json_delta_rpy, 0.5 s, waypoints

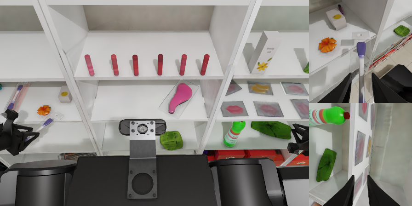R 283 -556 60, 91 19 -38, 37 8 92, 21. L 265 399 71, 67 -44 -60, -56 -83 -2, 33. Camera -144 -15 715, 65 -2 -76, -2 -100 1

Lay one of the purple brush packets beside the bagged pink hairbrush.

{"right": {"position": {"x": 0.2, "y": -0.1, "z": 0.1}, "rotation": {"roll": 0.0, "pitch": 0.0, "yaw": -0.1}, "grip": 0.22}, "left": {"position": {"x": -2.7, "y": -204.5, "z": -17.4}, "rotation": {"roll": -1.1, "pitch": 1.0, "yaw": -23.7}, "grip": 0.22}}
